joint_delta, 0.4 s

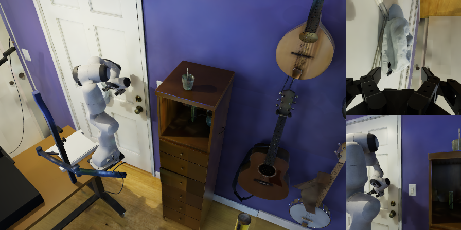R joints 0 -6 38 -144 100 134 -6, -420 356 -351, -87 2 -50, 6 -99 -14, 70. Camera 1174 -675 858, -49 58 -64, 77 64 -1

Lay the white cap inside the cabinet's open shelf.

R510576515533561542442499
